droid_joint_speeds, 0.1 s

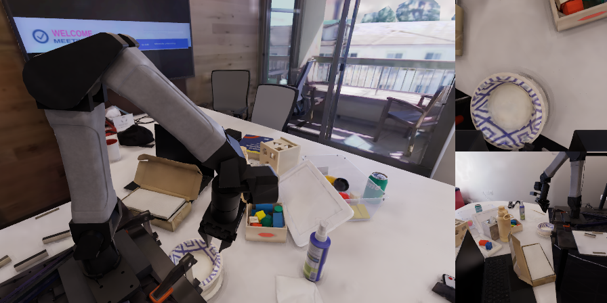R joints -38 97 50 -45 -21 -61, 199 -122 167, 19 31 -93, 41 -89 -21, 26. Camera -31 -405 592, 63 64 -44, 70 -71 -2

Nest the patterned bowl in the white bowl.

[0.00, 0.00, 0.00, 0.00, 0.00, 0.00, 0.65]
